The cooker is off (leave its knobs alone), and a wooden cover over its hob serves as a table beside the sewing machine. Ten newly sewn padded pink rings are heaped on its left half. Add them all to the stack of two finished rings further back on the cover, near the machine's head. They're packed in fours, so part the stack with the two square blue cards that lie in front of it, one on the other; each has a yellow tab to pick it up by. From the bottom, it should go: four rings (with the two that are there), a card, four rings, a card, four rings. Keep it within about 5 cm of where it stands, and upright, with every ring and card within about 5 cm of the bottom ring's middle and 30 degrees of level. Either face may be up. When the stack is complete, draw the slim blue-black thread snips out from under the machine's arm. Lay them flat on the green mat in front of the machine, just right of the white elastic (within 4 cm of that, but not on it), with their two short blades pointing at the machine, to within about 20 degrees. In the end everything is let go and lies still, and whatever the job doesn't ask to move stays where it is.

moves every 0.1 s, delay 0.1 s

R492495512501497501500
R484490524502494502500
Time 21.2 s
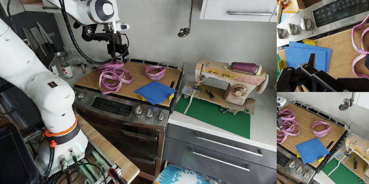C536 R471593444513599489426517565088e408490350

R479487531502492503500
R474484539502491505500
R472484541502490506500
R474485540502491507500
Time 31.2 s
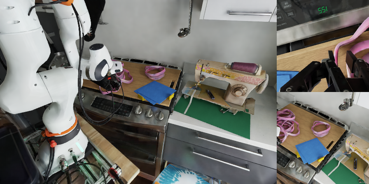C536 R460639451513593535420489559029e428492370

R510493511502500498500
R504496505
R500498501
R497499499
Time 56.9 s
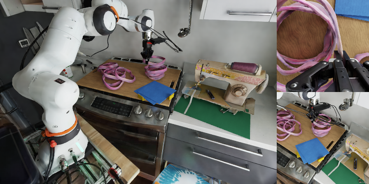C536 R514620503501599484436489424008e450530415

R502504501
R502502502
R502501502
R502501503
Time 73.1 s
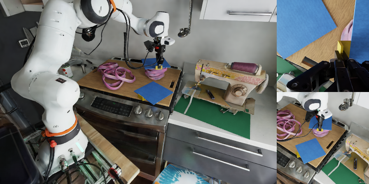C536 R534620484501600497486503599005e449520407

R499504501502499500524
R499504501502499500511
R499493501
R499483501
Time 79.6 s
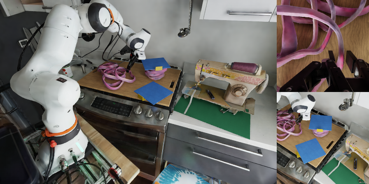C536 R474641514458590511527501596022e444527415

R499505500501497499500
R499505500501497499479
R499505500501497499479
R500505500501497499481
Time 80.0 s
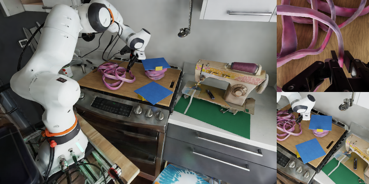C536 R474641514458590511526500597007e444527415

R500504499500498500493
R501504499500499500495
R501503499500500500495
R501493499499500500495
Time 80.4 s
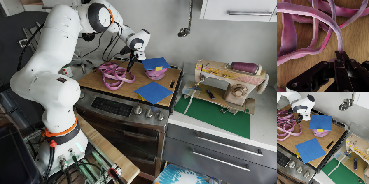C536 R474641514458590511525500597006e444528416

R501482499
R503465500501495498495
R505448501502491497495
R508430502503485495495
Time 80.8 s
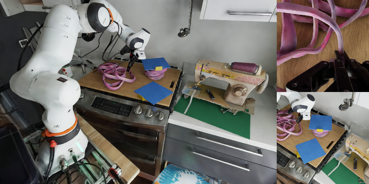C536 R474638516459590512522497598006e443526415

R511419500503480493495
R515421499503477492495
R517427498503476491495
R520441498503476490495
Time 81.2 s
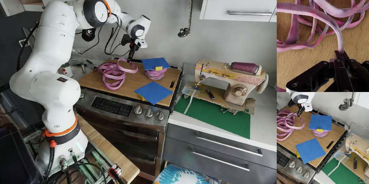C536 R476617518461592510501490599006e442523413

R523452498503476489495
R526465498503476489495
R528474498503475489495
R530485499503476490495
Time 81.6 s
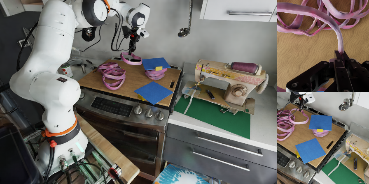C536 R480605520468594508474483595006e443522412

R532495501503476490495
R534502502503476490495
R534506502503476489495
R535506502503476489495
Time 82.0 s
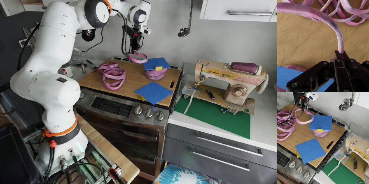C536 R487606521474596506450481584006e444524413

R535505502504477489495
R535504502505477489495
R535503501505477489495
R535503500505477489495
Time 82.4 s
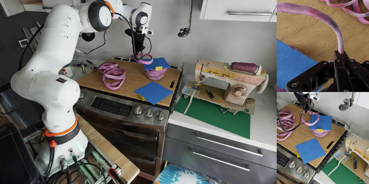C536 R494610522480598507429481567006e446527414

R535503500505477489495
R533503499505478490495
R530502498504481491495
R527501497503484492495
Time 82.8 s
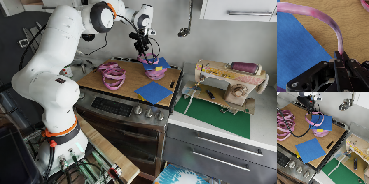C536 R502613523487599510412483545006e448529414

R520498496501490493495
R517497496501492494495
R516497496501492494495e510497493
R517498495501492494495e510497493
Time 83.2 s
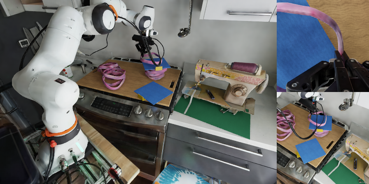C536 R505614523490599512408486535006e449529414

R517498494501492495495
R518498493501492495495
R516497494500494495495
R513496495500496496495
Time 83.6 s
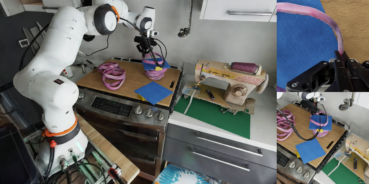C536 R507615523491599513405487528006e451529414

R510495495499498496495
R509494495499499497495
R509494495499500497495
R509494495499500497495
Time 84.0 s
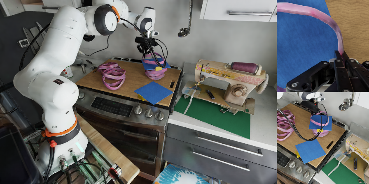C536 R508616523492599513404489526006e451530413

R508494495
R505493496
R502493497
R499494499
